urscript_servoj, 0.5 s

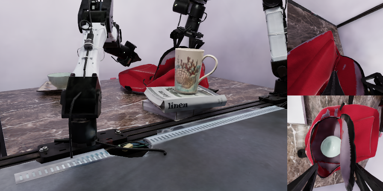R joints 39 103 98 -67 -1 -68, 323 -161 179, 22 20 -96, 94 22 26, 85. L joints -32 139 111 0 39 -50, 493 -32 136, 26 -90 -36, -27 -42 87, 0. Camera -552 563 269, 83 -49 -25, -51 -86 -1
servoj([0.6836, 1.7946, 1.7047, -1.1769, -0.0203, -1.1925]) # right
rq_move(22) # right
servoj([-0.5634, 2.4228, 1.9423, 0.0044, 0.6727, -0.8728]) # left
rq_move(255) # left

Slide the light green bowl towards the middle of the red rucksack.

servoj([0.6988, 1.7539, 1.6674, -1.2317, -0.0402, -1.1828]) # right
rq_move(19) # right
servoj([-0.5634, 2.4312, 1.9423, 0.0048, 0.6727, -0.8728]) # left
